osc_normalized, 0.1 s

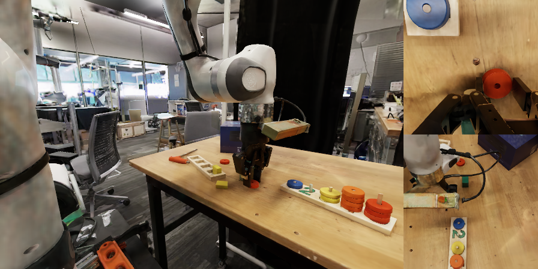R 475 -21 19, 0 0 -100, -100 6 0, 36. Camera 64 -299 254, 62 75 -21, 77 -64 -2

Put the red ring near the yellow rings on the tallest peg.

[-0.010, -0.073, 0.111, 0.000, 0.000, 0.000, 1.00]
